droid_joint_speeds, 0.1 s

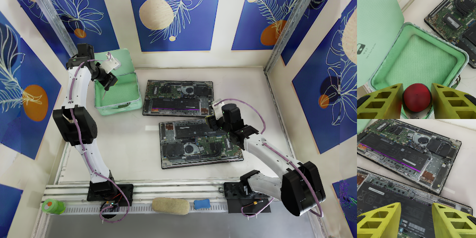R joints 25 64 35 -8 0 -1, 314 -167 151, 72 33 -61, 42 -91 1, 34. L joints 7 116 115 -59 17 51, 503 318 222, 51 -22 -83, -67 -70 -22, 31. Camera -164 -9 951, 50 0 -86, -2 -100 -1

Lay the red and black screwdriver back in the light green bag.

[0.01, -0.01, -0.02, 0.03, 0.00, -0.03, 0.62, 0.05, 0.24, 0.01, -0.07, 0.01, 0.03, 1.00]
